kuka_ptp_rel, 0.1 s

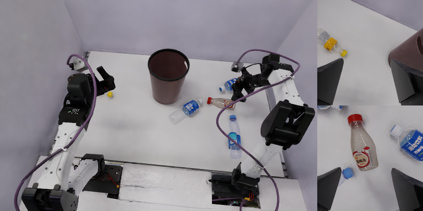R joints -11 111 98 -64 -35 -68, 414 -315 150, 30 52 -80, 88 -48 1, 86. L joints 2 51 48 -14 -2 -24, 323 307 275, 95 6 -30, 17 -91 37, 86. Camera -142 38 900, 51 3 -86, 9 -100 2

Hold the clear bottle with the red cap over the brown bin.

R: PTP_REL {A1 0.06, A2 1.17, A3 0.60, A4 -0.81, A5 -0.02, A6 -1.83}
